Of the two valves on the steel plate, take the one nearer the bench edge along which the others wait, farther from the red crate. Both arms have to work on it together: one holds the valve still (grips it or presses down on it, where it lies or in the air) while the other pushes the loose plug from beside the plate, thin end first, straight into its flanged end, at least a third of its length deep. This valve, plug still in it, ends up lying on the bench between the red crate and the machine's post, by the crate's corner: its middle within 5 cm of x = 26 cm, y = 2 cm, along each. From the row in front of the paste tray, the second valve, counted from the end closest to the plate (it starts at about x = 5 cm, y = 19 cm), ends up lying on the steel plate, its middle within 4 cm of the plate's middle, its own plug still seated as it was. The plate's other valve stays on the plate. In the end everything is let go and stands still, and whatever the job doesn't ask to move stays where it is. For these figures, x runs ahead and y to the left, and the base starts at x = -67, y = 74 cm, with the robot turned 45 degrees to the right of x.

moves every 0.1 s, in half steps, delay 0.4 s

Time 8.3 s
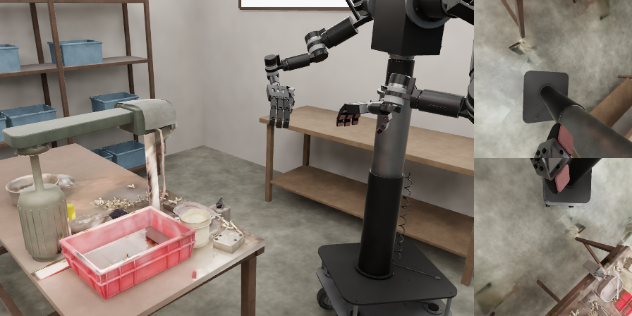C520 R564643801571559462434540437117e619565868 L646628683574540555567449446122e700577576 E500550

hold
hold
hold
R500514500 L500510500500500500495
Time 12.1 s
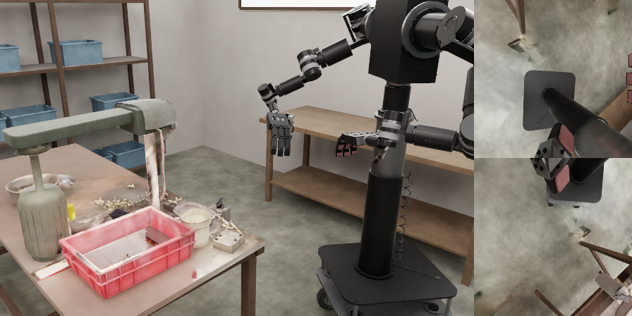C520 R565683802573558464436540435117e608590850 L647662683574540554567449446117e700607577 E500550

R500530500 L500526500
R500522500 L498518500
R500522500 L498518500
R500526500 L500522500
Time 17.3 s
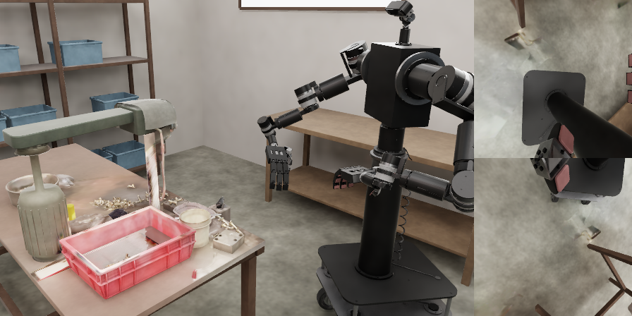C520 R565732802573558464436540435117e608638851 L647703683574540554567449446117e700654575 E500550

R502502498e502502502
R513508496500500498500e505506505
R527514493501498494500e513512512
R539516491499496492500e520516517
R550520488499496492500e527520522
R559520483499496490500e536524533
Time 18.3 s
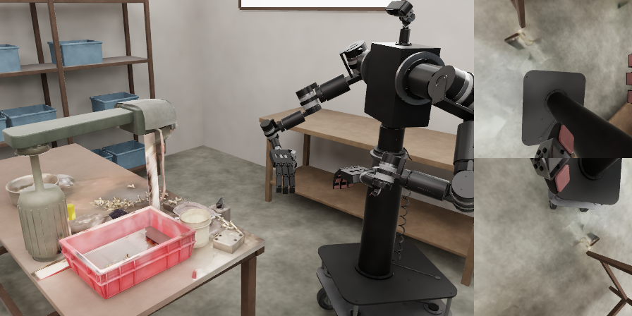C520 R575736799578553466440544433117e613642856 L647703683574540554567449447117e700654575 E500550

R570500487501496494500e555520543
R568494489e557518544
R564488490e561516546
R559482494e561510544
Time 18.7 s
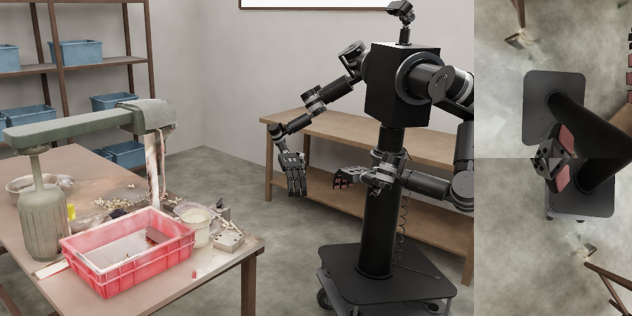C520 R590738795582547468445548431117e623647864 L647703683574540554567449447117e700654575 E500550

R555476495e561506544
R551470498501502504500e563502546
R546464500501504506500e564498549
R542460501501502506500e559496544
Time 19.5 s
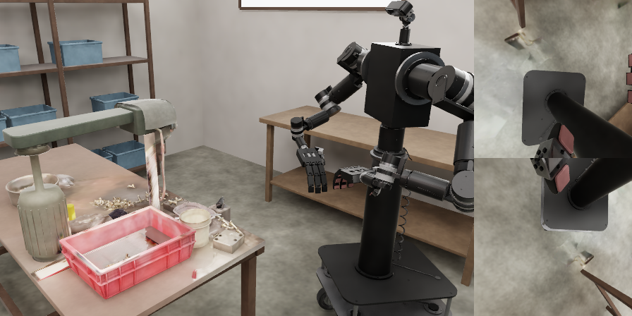C520 R615728791581548468445548432117e649651884 L647703683574540554567449447117e700654575 E500550

R524460503499502508500e537488527
R520466503499502506500e529488522
R516474502501500506500e524490517
R512480502501500504500e517492512
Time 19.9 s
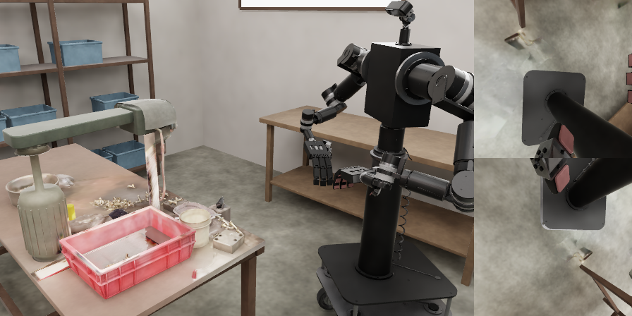C520 R622718791577554466440544433117e659648892 L647703683574540554567449447117e700654575 E500550

R508488501e511496509
R504498501e505498505
hold
hold
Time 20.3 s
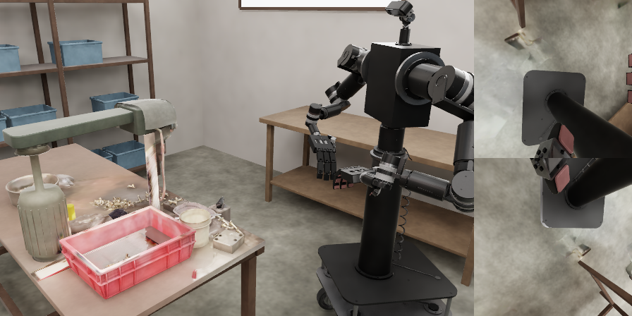C520 R625711791574558465437541434117e665646896 L647703683574540554567449447117e700654575 E500550

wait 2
B504497502
B508494505
B512491507
B515489508
B517487509
B518486510
B518486510
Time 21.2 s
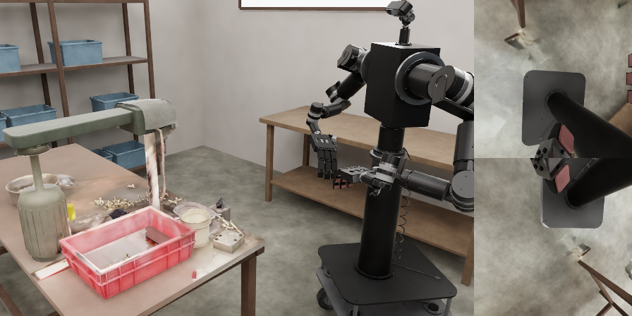C520 R626710791574558465437541434117e665646897 L646703683574540554567449447117e700654575 E500550

B518485511
B518485511
B518485511
B518486511
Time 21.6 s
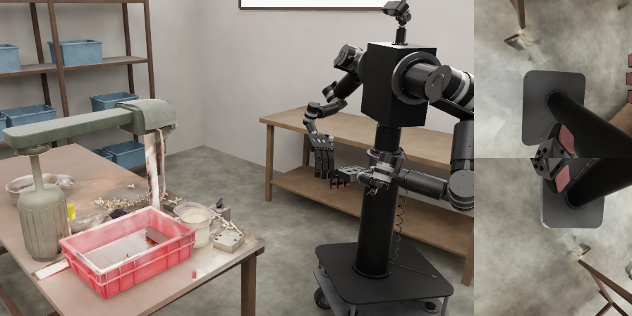C520 R621710792574558466438541433117e660646898 L643703684573540555568449447117e698654577 E500550

B519486511
B519486511
B519486511
B518485511
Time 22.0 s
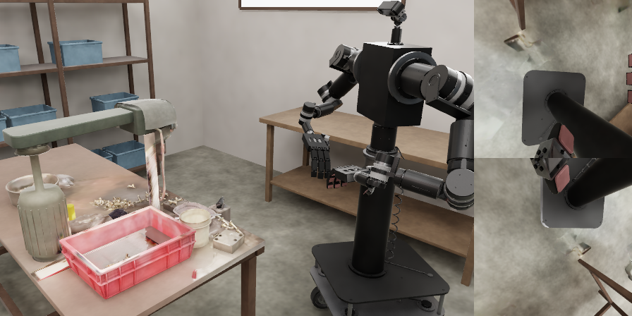C520 R616710794575558468439541432117e653646900 L640703686572540556569449449117e696654579 E500550

B518485511
B518485511
B518485511
B518486511
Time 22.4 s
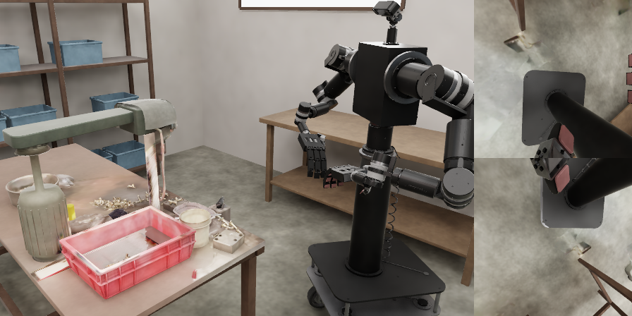C520 R611710794575558469440541431117e646646901 L636703687571540558570449450117e695654582 E500550

B518486511
B518486511
B518486511
B518485511
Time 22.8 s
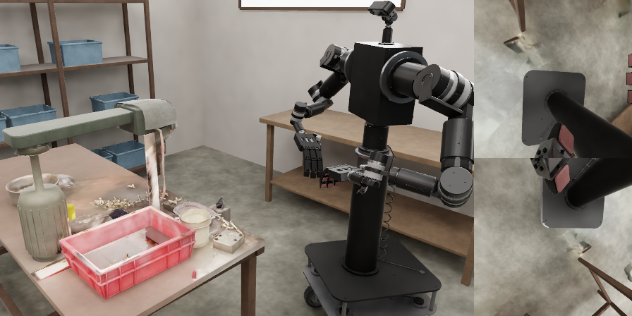C520 R605710795576558470441541430117e638646903 L633703688570540559570449451117e693654584 E500550

B518485511
B518485511
B518485511
B518486511
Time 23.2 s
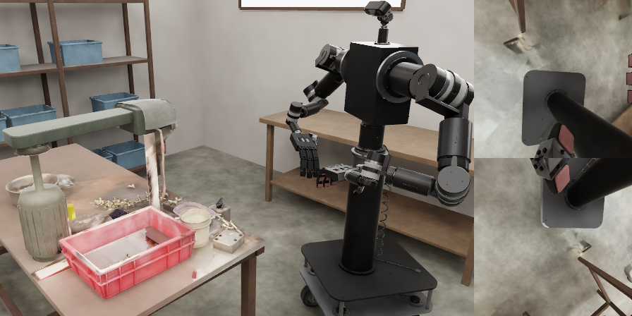C520 R600710796576558471443541429117e631646904 L629703689569540560571449452117e691654586 E500550

B518486511
B518486511
B518485511
B518485511
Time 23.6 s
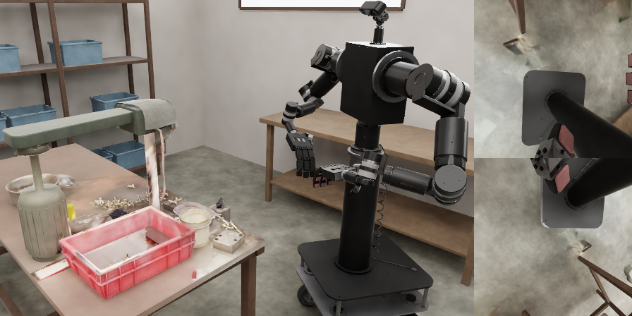C520 R595710797577558473444541428117e625646905 L626703691568540561572449453117e690654588 E500550

B518485511
B518485511
B518485511
B518485511
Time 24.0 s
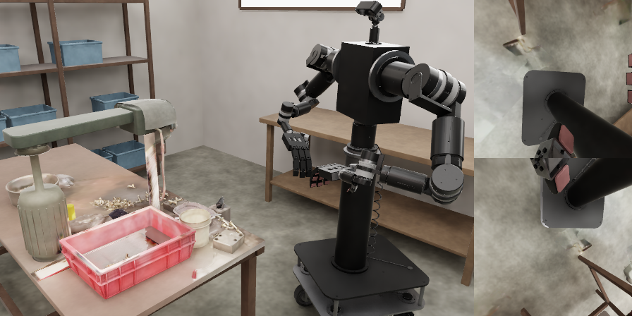C520 R590710797577558474445541427117e618646906 L623703692567540562573449454117e688654590 E500550

B518486511
B518486511
B518486511
B518485511
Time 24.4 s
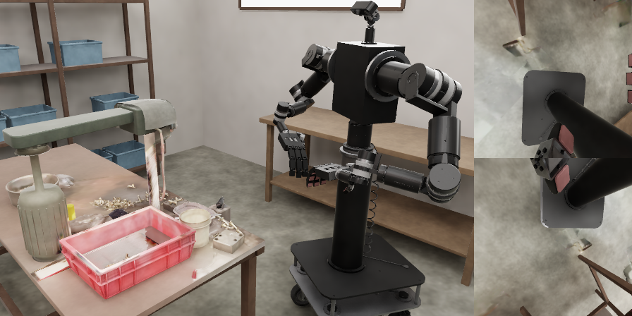C520 R584710798578558475446541426117e610646907 L619703693566540564574449456117e686654593 E500550

B518485511
B518485511
B518485511
B518485511
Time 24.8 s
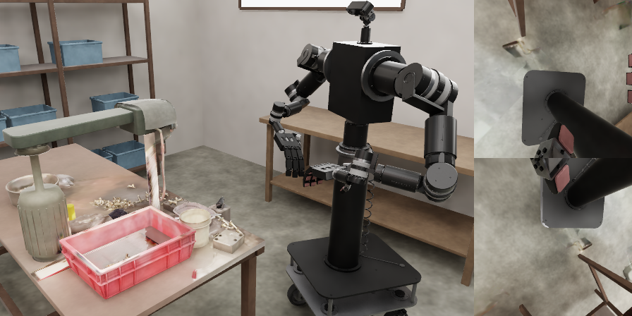C520 R579710798578558477448541425117e602646908 L615703694565540565574449457117e684654595 E500550

B518485511
B518485511
B518485511
B518486511
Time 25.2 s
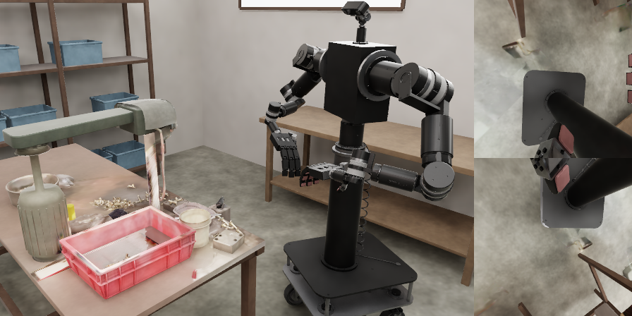C520 R573710798579558478449541424117e595646909 L611703695564540566575449458117e682654597 E500550

B517486511
B517486510
B517485511
B518485511
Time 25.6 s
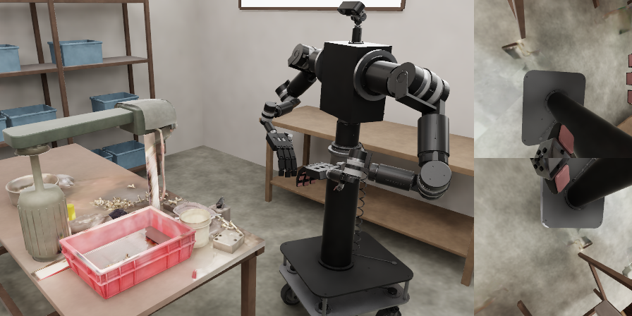C520 R568710798579558479450541424117e588646909 L608703696563540567576449460117e680654599 E500550

B518485511
B518485511
B518485511
B518485511
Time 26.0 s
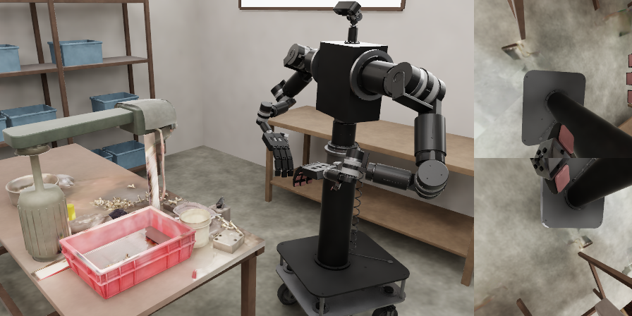C520 R562710798579558481451541423117e581646910 L604703696562540568576449461117e678654601 E500550

B518485511
B518485511
B517485511
B517485511
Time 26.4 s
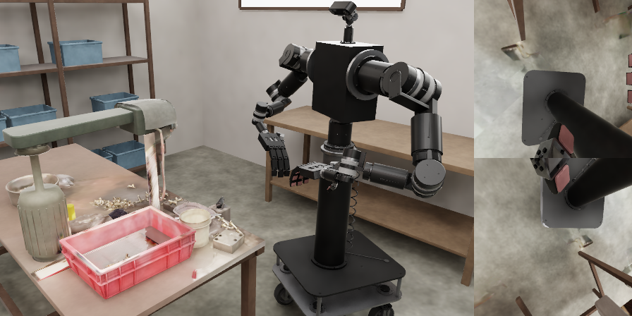C520 R557710798580558482453541422117e573646910 L601703697560540569577449462117e676654603 E500550

B517485511
B517485511
B518485511
B518485511
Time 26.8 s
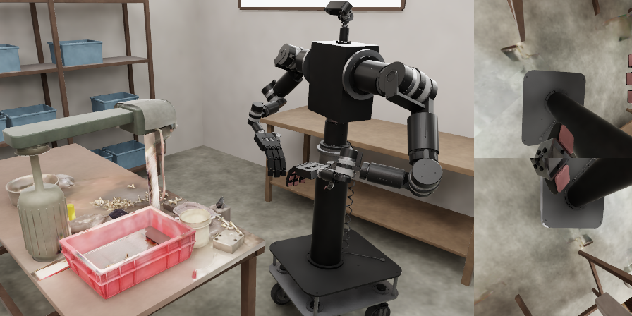C520 R551710798580558484454541421117e566646910 L597703698559540570578449464117e674654605 E500550

B518486511
B518486511
B518486511
B517485511
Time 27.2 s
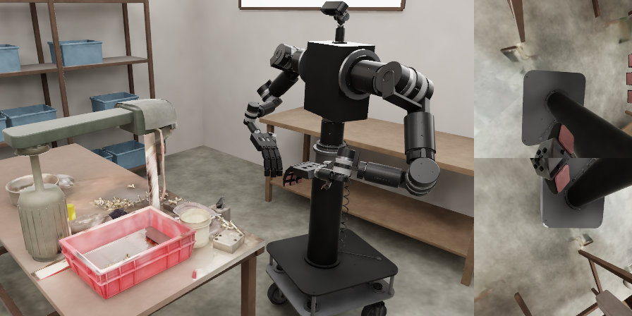C520 R546710798580558485455541420117e559646910 L593703698558540571578449465117e672654607 E500550

B517485511
B517485511
B517485511
B518485511
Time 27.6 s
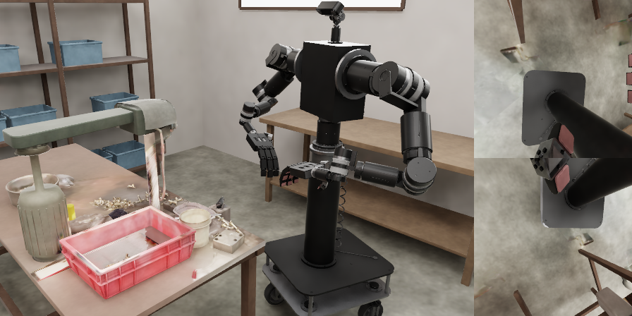C520 R541710798580558486457541420117e551646910 L590703699557540572579449466117e670654609 E500550

B518485510
B518485511
B517485511
B517485511
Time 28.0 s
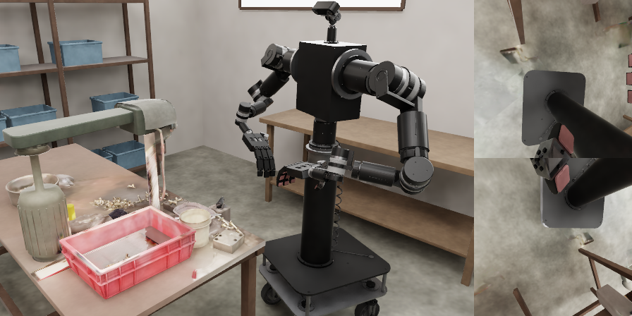C520 R535710797581558488458541419117e544646910 L586703699555540573580449468117e667654611 E500550

B517485511
B517485511
B517485511
B518485511
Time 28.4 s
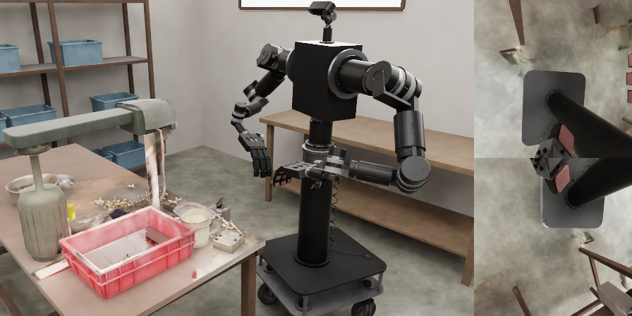C520 R530710797581558489460541418117e537646909 L582703700554540574580449469117e665654613 E500550

B518485511
B518485511
B517485511
B517485511
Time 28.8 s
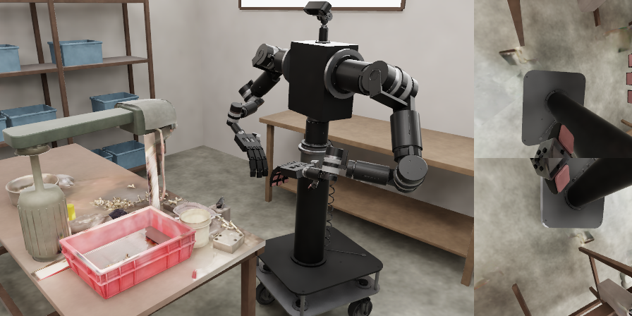C520 R525710796581558490461541417117e530646909 L578703700553540575581449470117e663654614 E500550

B517485511
B517485511
B517485511
B517485511
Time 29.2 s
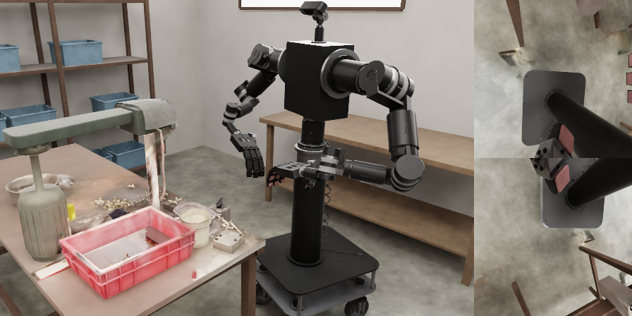C520 R519710796581558492462541417117e522646908 L575703700552540576581449472117e661654616 E500550

B517485511
B517485511
B517485511
B517485511
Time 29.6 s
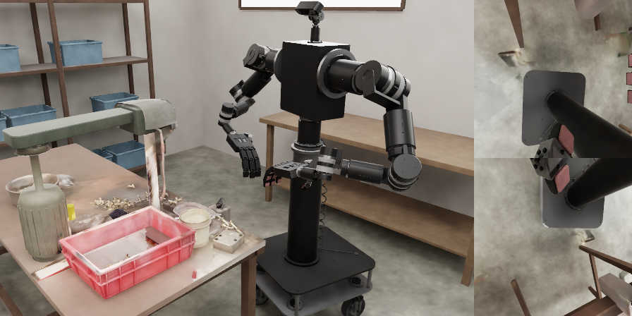C520 R514710795581558493464541416117e515646908 L571703700550540577582449473117e658654618 E500550

B517485510
B517485511
B518485511
B518485511
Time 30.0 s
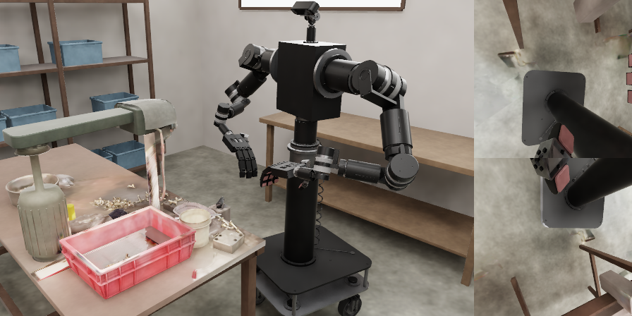C520 R509710794581558495465541416117e508646907 L567703701549540577582449475117e656654619 E500550

B518485511
B517485511
B517485511
B517485511
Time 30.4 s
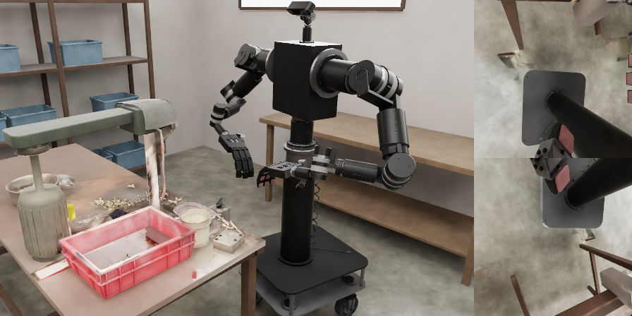C520 R503710793581558496467541415117e501646906 L564703701548540578582449476117e654654621 E500550

B517485511
B517485511
B517485511
B517485511
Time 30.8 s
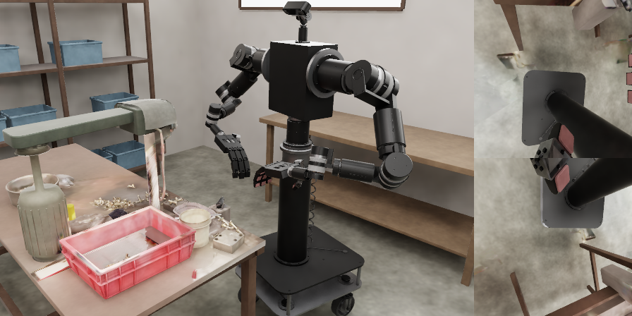C520 R498710792581558497468541414117e493646905 L560703701546540579583449477117e651654623 E500550

B517485510
B517485511
B517485511
B517485511
